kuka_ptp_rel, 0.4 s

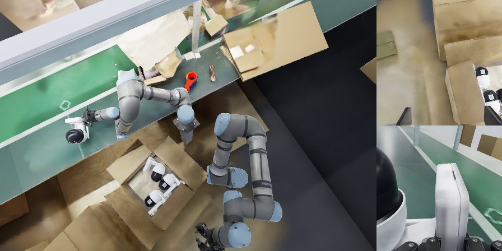R joints -115 -137 -106 42 82 -8, 625 -758 123, 78 -52 -35, -49 -85 18, 25. L joints -45 -53 -110 -85 70 41, 376 334 440, 49 1 -87, 0 -100 -1, 88. Camera 242 56 1419, -16 -21 -96, -78 62 0

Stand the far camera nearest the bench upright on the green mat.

R: PTP_REL {A1 -0.04, A2 -0.15, A3 0.03, A4 0.12, A5 0.03, A6 -0.02}
R: GRIP(0.0)
